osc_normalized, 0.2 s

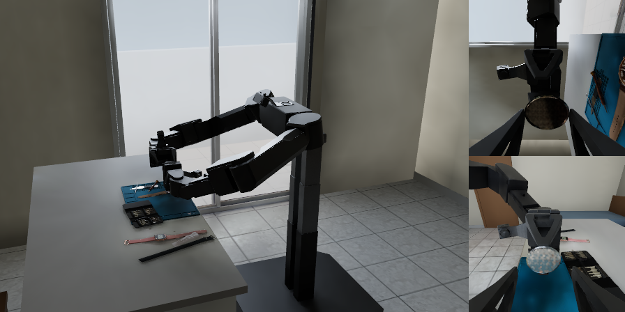R 591 -46 142, 1 100 0, 100 -1 0, 62. L 590 1 135, -1 -100 0, 0 0 -100, 48. Base. Camera 901 1685 805, -31 -89 -34, -95 32 0

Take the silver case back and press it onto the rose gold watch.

[0.002, -0.001, -0.002, 0.000, 0.000, 0.000, -0.25, 0.002, 0.005, 0.000, 0.000, 0.000, 0.000, 0.13, 0.000, 0.000, 0.000]
